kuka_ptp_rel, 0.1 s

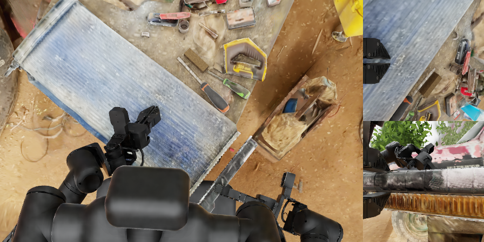R joints 51 -28 -20 -107 -62 59 72, 109 -179 68, 29 96 0, -1 0 -100, 38. L joints 21 24 -22 -137 56 42 42, 346 35 60, 66 -32 -68, -9 -93 34, 7. Camera 79 -70 1429, 17 1 -98, 5 -100 0

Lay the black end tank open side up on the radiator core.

R: PTP_REL {A1 -0.30, A2 -1.05, A3 -2.43, A4 -1.26, A5 -2.78, A6 2.61, A7 -0.60}
R: GRIP(0.0)
L: PTP_REL {A1 -0.91, A2 0.49, A3 3.86, A4 -0.98, A5 7.20, A6 2.65, A7 0.09}
L: GRIP(15.0)
